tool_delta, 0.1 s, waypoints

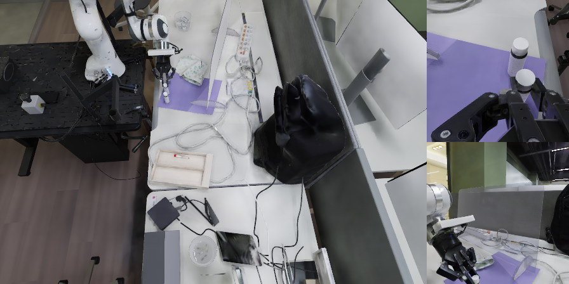R -264 1071 898, 6 64 -76, -100 1 -7, 22. Camera 1150, 0 89 45, 100 0 0

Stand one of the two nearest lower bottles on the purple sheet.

R491499507500498498478
